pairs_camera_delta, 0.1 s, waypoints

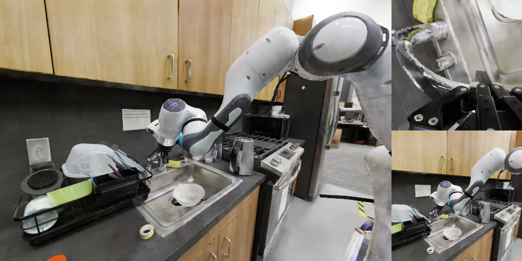R -162 140 712, -27 65 71, 21 76 -61, 0. Camera 558, 3 -98 -17

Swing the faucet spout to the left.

position x=-19 y=-3 z=-1 rotation rx=+0.6 ry=-0.2 rz=-1.7 grip=+1
